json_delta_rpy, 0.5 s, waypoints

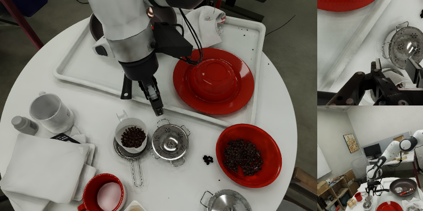R 770 170 109, 10 36 -93, 60 73 34, 44. Camera 970 306 584, -38 -25 -89, -53 85 -1

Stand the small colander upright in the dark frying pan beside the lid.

{"arm": {"position": {"x": 9.7, "y": 29.8, "z": -75.5}, "rotation": {"roll": 0.1, "pitch": -0.1, "yaw": 0.1}, "grip": 0.51}}
